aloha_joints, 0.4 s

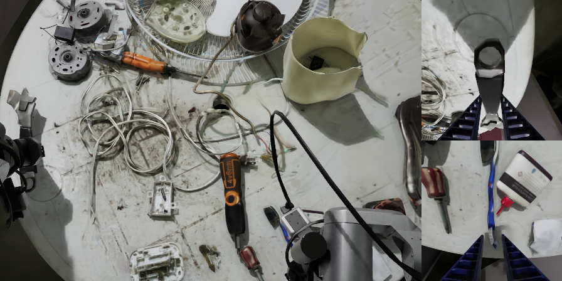R joints -62 -62 75 -134 -64 82 -35, 213 -174 60, 1 1 -100, 55 -84 0, 30. L joints -24 75 -30 -96 62 61 -130, 414 433 62, 27 7 -96, -24 97 0, 31. Camera 174 23 979, 30 2 -95, 6 -100 0
[-0.427, 1.317, -0.516, -1.668, 1.089, 1.057, -2.265, 0.30, -1.075, -1.090, 1.307, -2.333, -1.125, 1.426, -0.619, 0.29]

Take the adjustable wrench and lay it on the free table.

[-0.423, 1.307, -0.517, -1.653, 1.074, 1.045, -2.278, 0.00, -1.075, -1.090, 1.307, -2.333, -1.125, 1.426, -0.619, 0.29]
